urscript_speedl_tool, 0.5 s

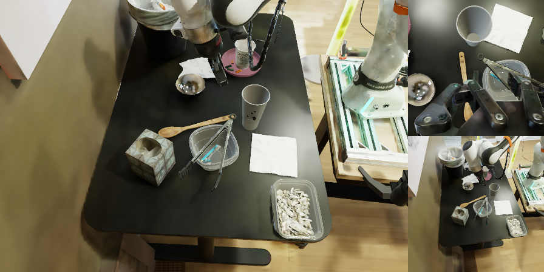R 59 663 699, 34 94 3, 17 -3 -98, 51. Camera 964, 0 81 58, 100 -1 0

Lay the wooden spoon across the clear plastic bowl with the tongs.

speedl(in_tool([-0.097, -0.026, 0.065, 0.07, 0.07, -0.12]), a=5)
rq_move(111)
